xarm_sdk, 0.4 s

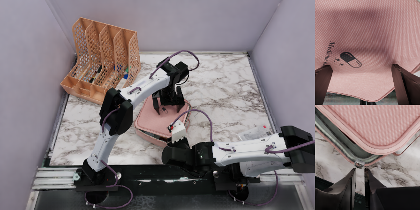R 112 -33 92, 68 27 -68, 40 -92 3, 11. L 282 -15 109, 1 -3 -100, 11 -99 3, 88. Camera -114 44 854, 49 -1 -87, -1 -100 0
right.set_servo_cartesian([111.8, -32.7, 91.6, 177.2, -47.1, 25.6])
right.set_gripper_position(109)
left.set_servo_cartesian([282.0, -14.6, 108.8, 178.3, -0.6, 6.4])
left.set_gripper_position(845)

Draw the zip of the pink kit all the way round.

right.set_servo_cartesian([111.8, -44.4, 89.6, 178.5, -46.9, 58.4])
right.set_gripper_position(73)
left.set_servo_cartesian([276.0, -9.5, 91.8, 180.6, 0.7, 6.4])
left.set_gripper_position(850)
